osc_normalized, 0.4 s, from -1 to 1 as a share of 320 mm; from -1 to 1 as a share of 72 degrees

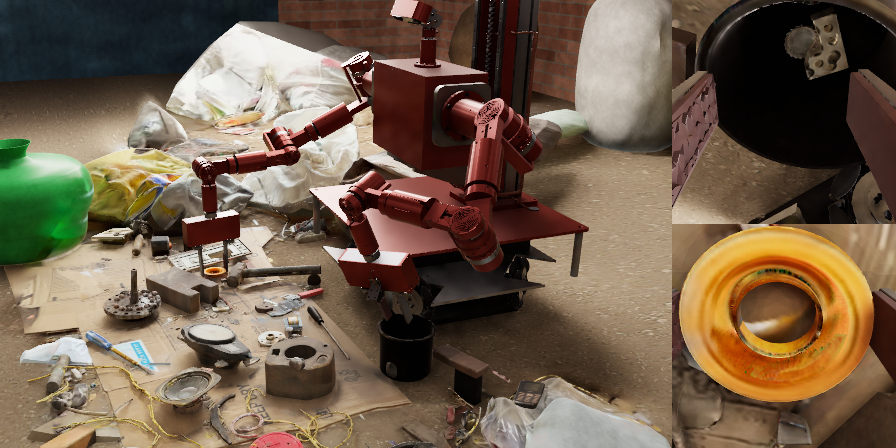R 511 -338 20, 0 -1 -100, -99 -17 0, 67. L 235 364 156, -40 -6 -91, 52 -84 -17, 48. Camera 866 1674 898, -33 -88 -34, -94 35 0

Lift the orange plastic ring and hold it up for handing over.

[0.005, -0.003, 0.108, 0.022, 0.006, -0.003, 0.43, 0.000, 0.000, 0.000, 0.000, 0.000, 0.000, -0.02]
